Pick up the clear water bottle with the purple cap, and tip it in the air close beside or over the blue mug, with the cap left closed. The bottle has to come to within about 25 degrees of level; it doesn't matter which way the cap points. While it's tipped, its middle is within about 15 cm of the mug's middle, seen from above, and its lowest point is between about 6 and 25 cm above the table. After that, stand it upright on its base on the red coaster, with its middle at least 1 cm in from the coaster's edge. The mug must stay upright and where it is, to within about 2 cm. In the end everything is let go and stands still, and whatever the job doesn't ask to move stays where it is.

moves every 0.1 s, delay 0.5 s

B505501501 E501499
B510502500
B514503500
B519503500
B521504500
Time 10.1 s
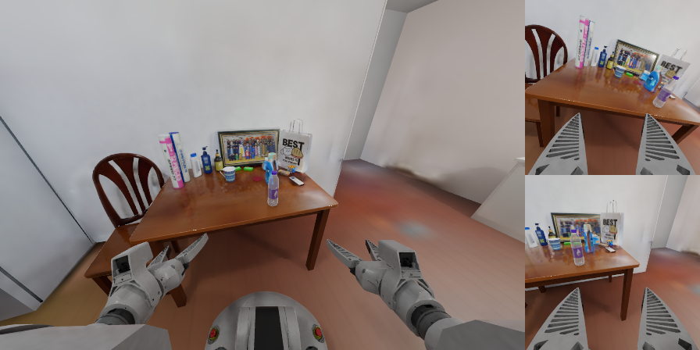C527 R572610338501538592600498500119e550565177 L438609338498537593594470515119e458564175 E500527

B522505500
B522505500
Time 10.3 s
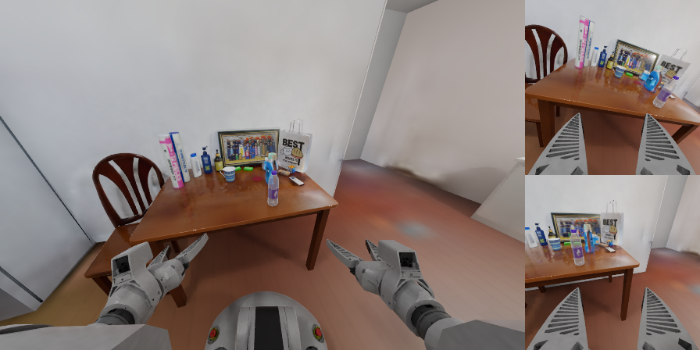C527 R572610339501538592600498500119e550565178 L438609338498537593594470515119e458564175 E500527

B522505500
B522505500
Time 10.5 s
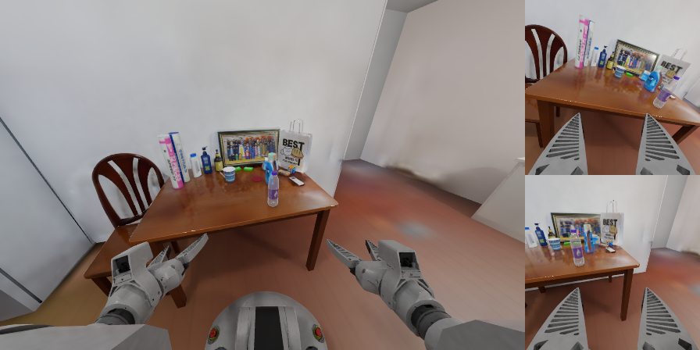C527 R570606337501538592600498500119e548561176 L436606336497537593594470515119e457561174 E500527

B522505500
B522505500
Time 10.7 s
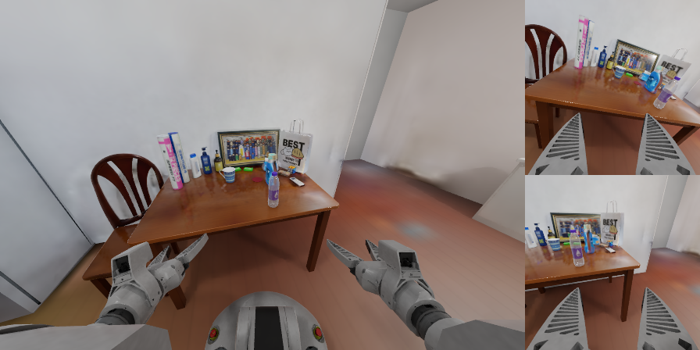C527 R570606337501538592600498500119e548561176 L436606336497537593594470515119e457561173 E500527

B522505500
B522506500
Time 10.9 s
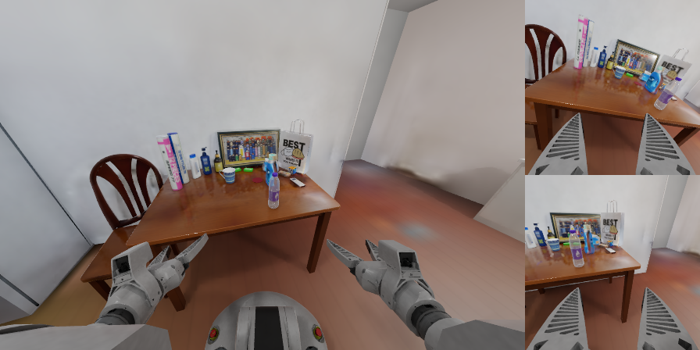C527 R573605342500538592600498501119e553560181 L440604340497537593594470516119e461560178 E500527

B522506500
B522506500
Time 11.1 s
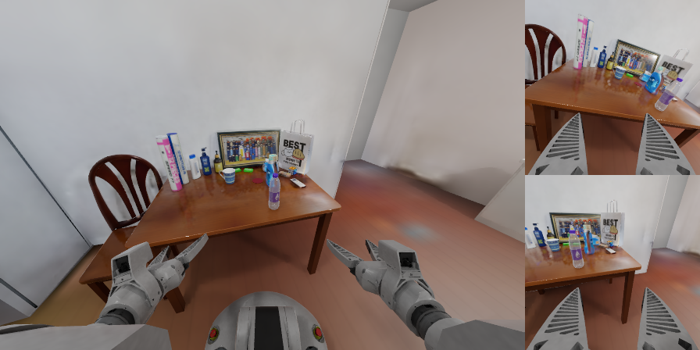C527 R575605335501538592600498499119e552560174 L441605335498537593594470514119e460560172 E500527

B522505500
B523505500
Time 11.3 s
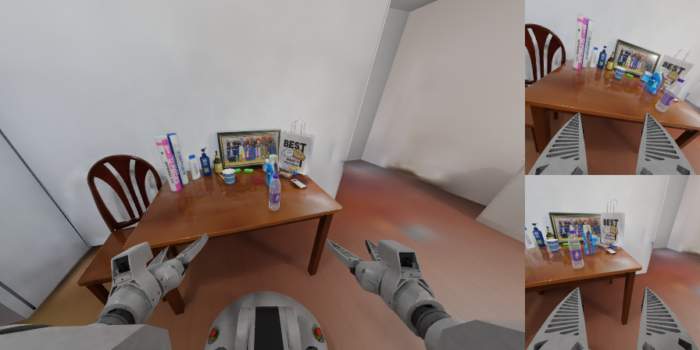C527 R572610335501538592600498499119e550565174 L438609334498537593594470514119e458565172 E500527

B523505500
B523505500
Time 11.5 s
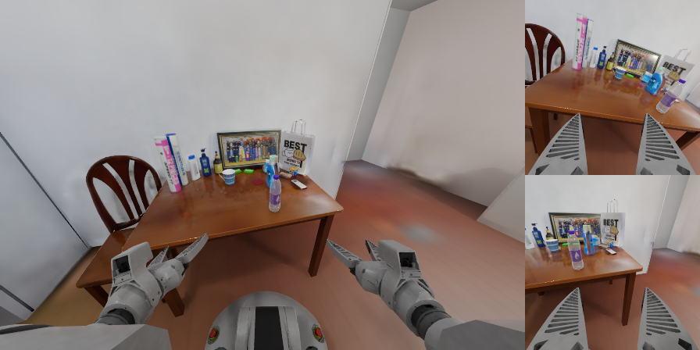C527 R574608339500538592600498501119e553563178 L440608336496537593594470516119e462563174 E500527

B522506500
B522506500
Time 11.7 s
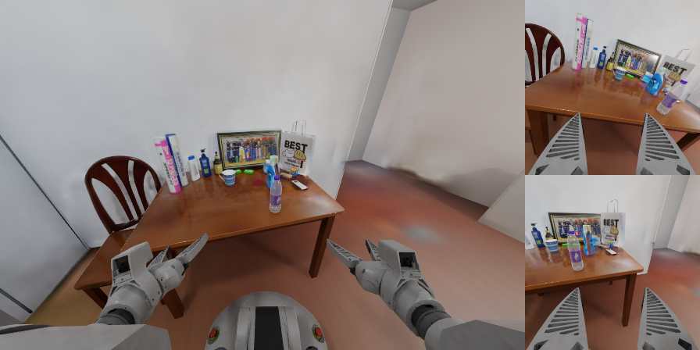C527 R572609337501538592600498499119e549565176 L438609336498537593594470515119e458564174 E500527

B522506500
B522505500
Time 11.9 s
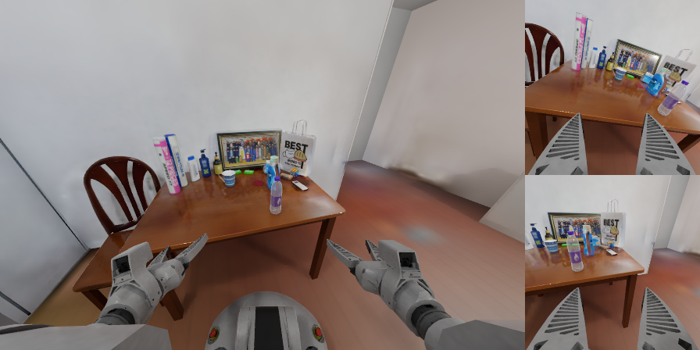C527 R574609337501538592600498500119e552564176 L440609336497537593594470515119e461564174 E500527

B522505500
B522505500
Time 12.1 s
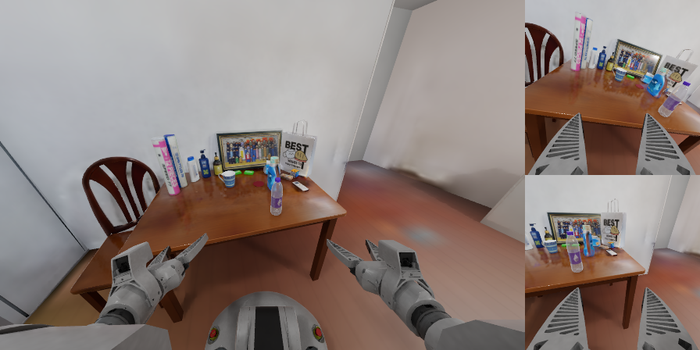C526 R574607338501538592600498499119e551562177 L440606337498537593594470515119e460562175 E500527

B522505500
B522505500
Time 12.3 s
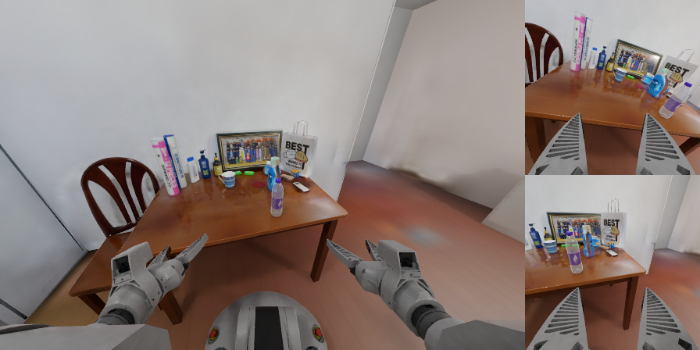C527 R568607339502538592600498499119e545562178 L434607339498537593594470514119e453562176 E500527

B522505500
B522505500
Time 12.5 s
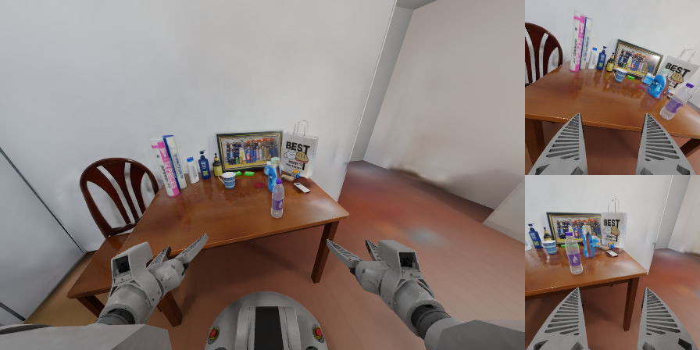C527 R574606337502538592600498498119e549561176 L440606338499537593594470514119e458561175 E500527

B523506500
B523506500
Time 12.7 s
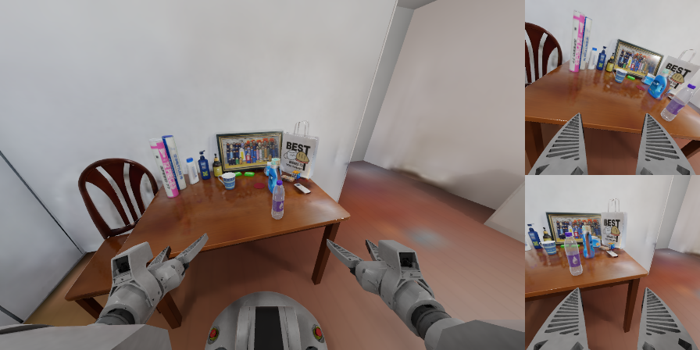C527 R569612336502538592600498498119e545567175 L435611337499537593594470514119e453566174 E500527

B523506500
B522506500
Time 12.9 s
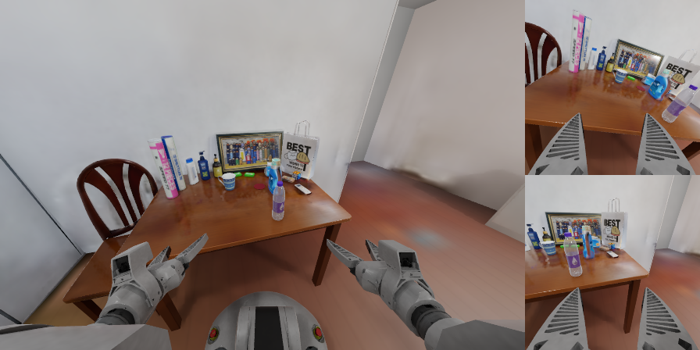C527 R572609335502538592600498499119e549564174 L438608335498537593594470514119e457563172 E500527

B522505500
B522505500
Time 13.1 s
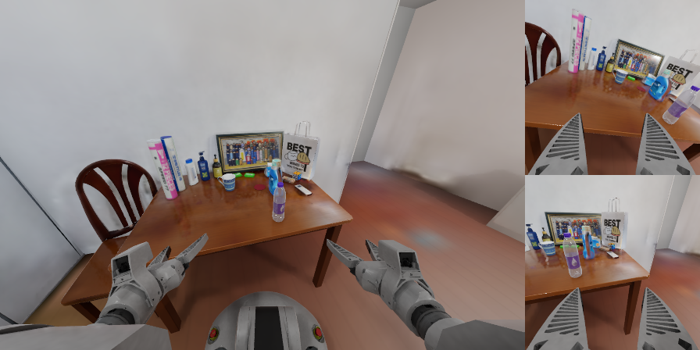C527 R573608338502538592600498498119e549563178 L440607339499537593594470513119e457562177 E500527

B522505500
B522505500
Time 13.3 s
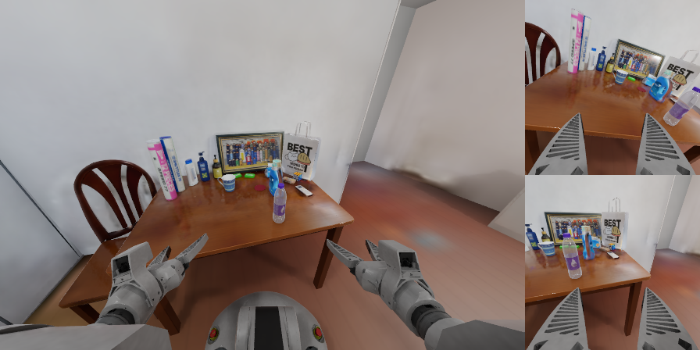C527 R572608336501538592600498499119e549563175 L438607335498537593594470514119e458563173 E500527

B522505500
B522505500
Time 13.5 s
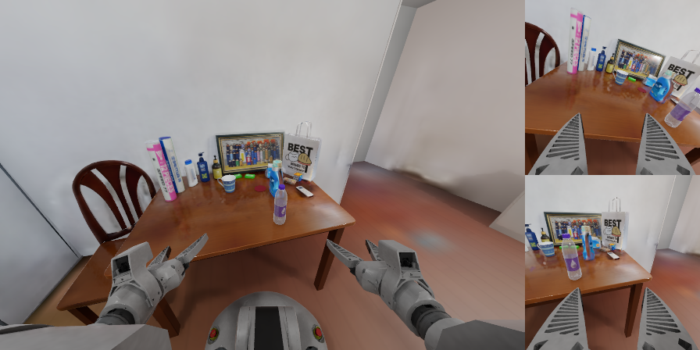C527 R571608336501538592600498500119e549563175 L437607335497537593594470515119e457563173 E500527

B522505500
B523506500
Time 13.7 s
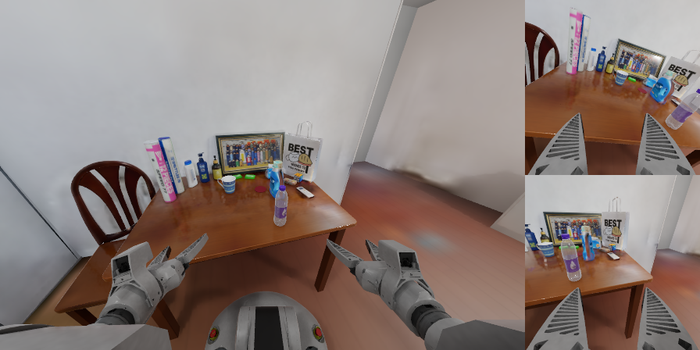C527 R568608341501538592600498499119e545563180 L434608341498537593594470514119e454563178 E500527

B523506500
B523506500
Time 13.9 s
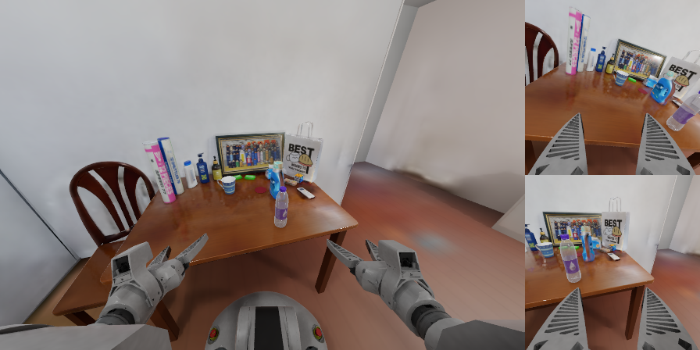C527 R573607338501538592600498500119e551562177 L439606337497537593594470515119e459562174 E500527

B522506500
B522505500
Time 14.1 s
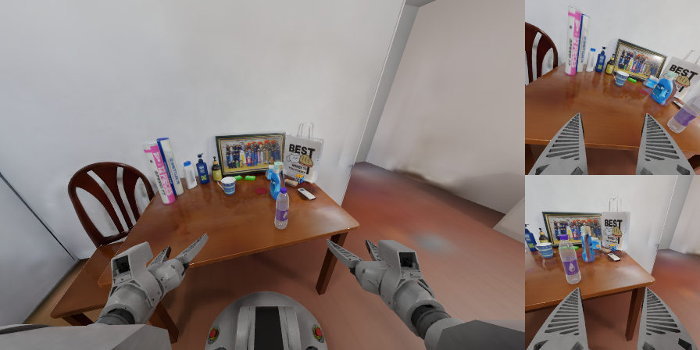C527 R574602335501538592600498500119e552557174 L440601334497537593594470515119e461557171 E500527

B522505500
B522505500
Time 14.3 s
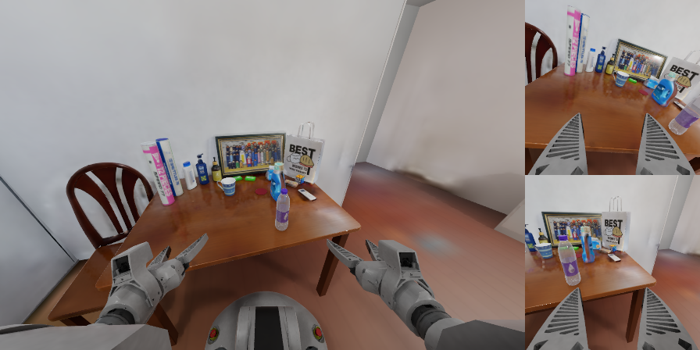C527 R572609337502538592600498498119e548564177 L438608338499537593594470513119e456563176 E500527

B522505500
B522505500
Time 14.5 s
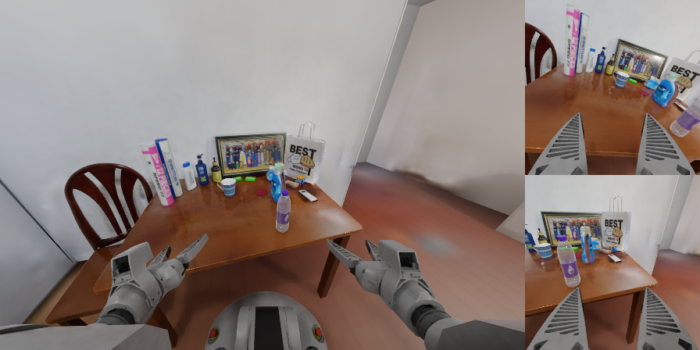C527 R572609337501538592600498500119e550564176 L438608337497537593594470515119e459564174 E500527

B522505500
B522505500
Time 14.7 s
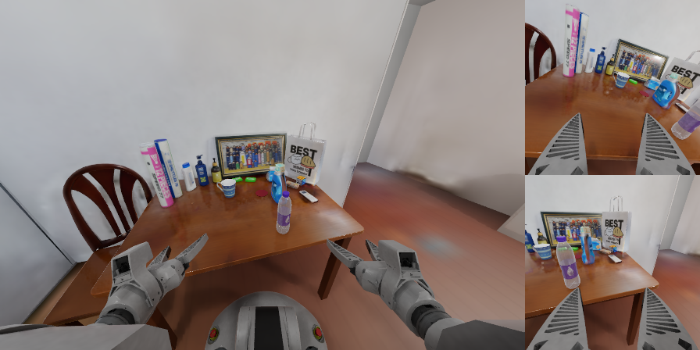C527 R570612333501538592600498499119e547567172 L436611333498537593594470514119e456567170 E500527

B522506500
B522506500
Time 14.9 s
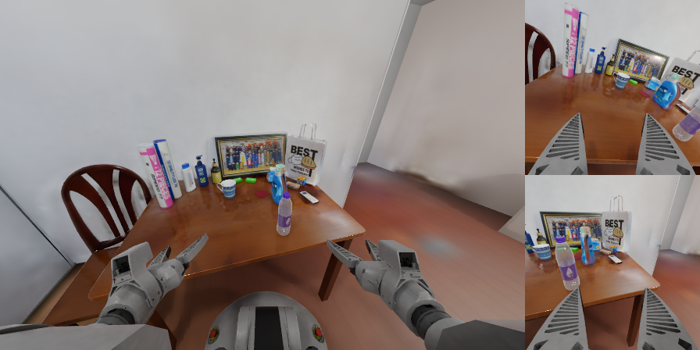C527 R572609338502538592600498499119e548564178 L438609339498537593594470514119e456564176 E500527

B522506500
B523506500
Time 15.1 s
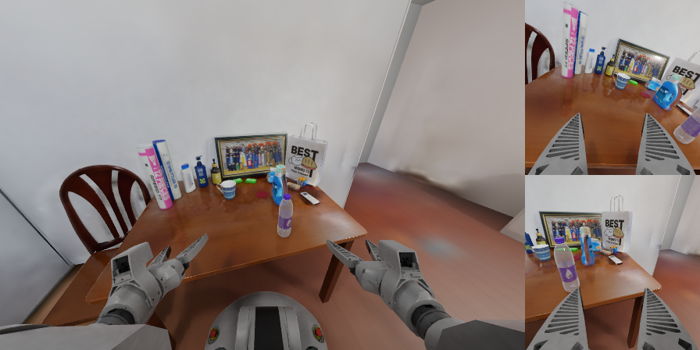C526 R573607337501538592600498500119e551562176 L439607336497537593594470515119e459562173 E500527

B523505500
B523505500
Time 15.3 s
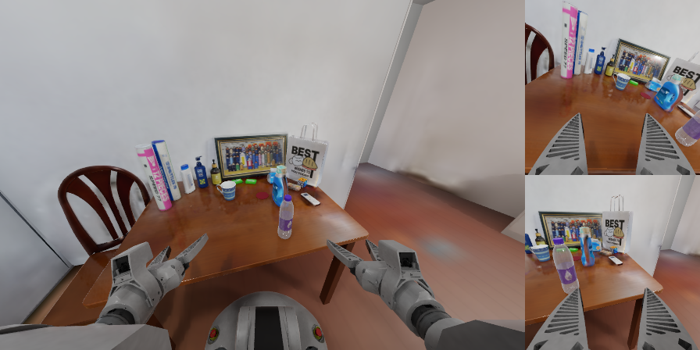C528 R573607337502538592600498498119e548562176 L439606337499537593594470514119e457562175 E500527

B522505500
B522505500
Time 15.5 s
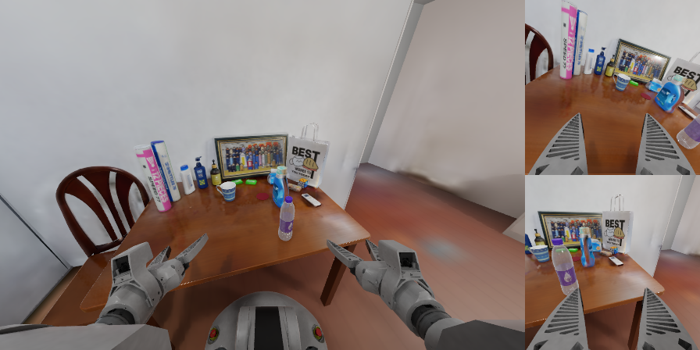C528 R575608336503538592600498498119e550563176 L441608338499537593594470513119e459563175 E500527

B522505500
B522505500
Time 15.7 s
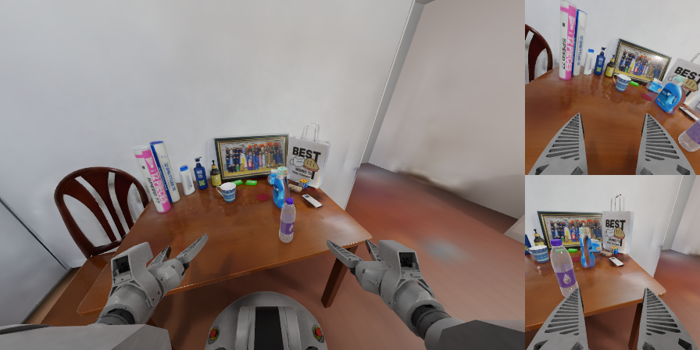C527 R573610336501538592600498500119e551565175 L439609335498537593594470515119e459565173 E500527

B522506500
B522506500
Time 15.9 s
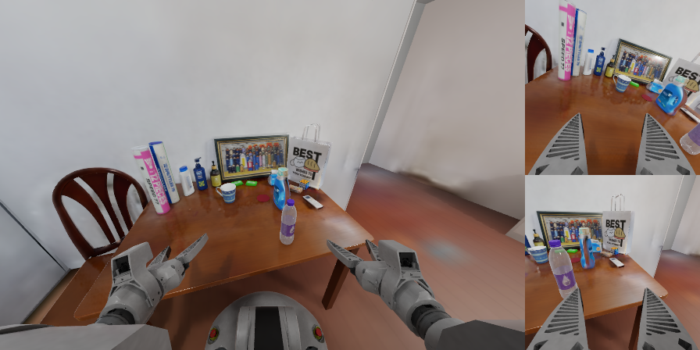C527 R574608338501538592600498499119e551563177 L440608337498537593594470515119e460563175 E500527

B522506500
B522505500
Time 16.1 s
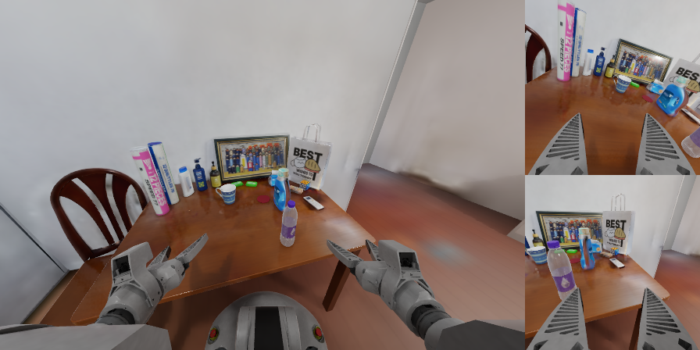C527 R571605335501538592600498500119e550560174 L437605334497537593594470515119e458560171 E500527

B523505500
B523505500
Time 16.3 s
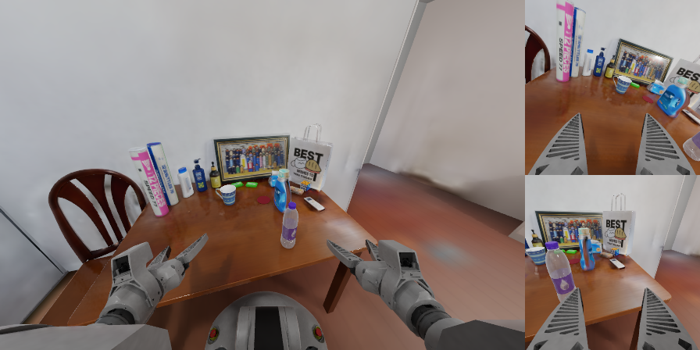C527 R571607335503538592600498497119e546562174 L437607337500537593594470513119e454562174 E500527

B523505500
B522506500
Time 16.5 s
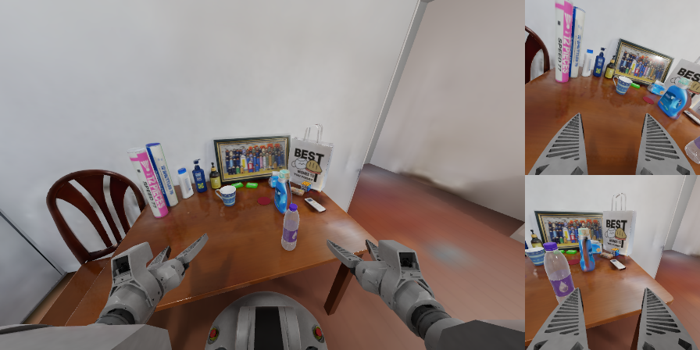C527 R571609335500538592600498500119e550564174 L437608334497537593594470515119e458564172 E500527

B522506500
B517505500
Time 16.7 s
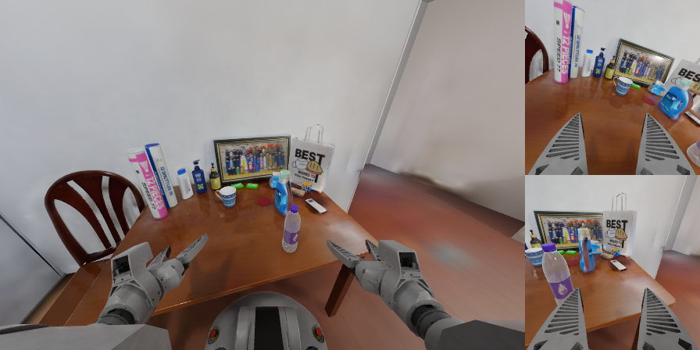C527 R574607333501538592600498500119e552562172 L440606332497537593594470515119e460561170 E500527

B512504500
B508503500
